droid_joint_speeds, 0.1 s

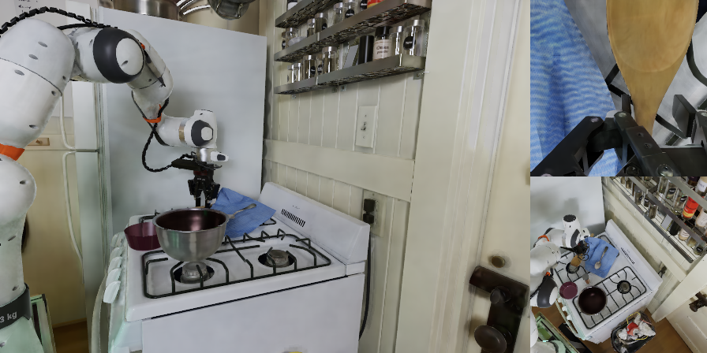R joints 22 29 7 -98 -4 125 12, 583 320 44, -3 0 -100, -31 95 1, 43. Camera 62 -640 340, 64 75 -16, 76 -65 4

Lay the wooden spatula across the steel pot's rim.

[0.00, -0.01, 0.00, -0.01, 0.00, 0.01, -0.01, 0.52]
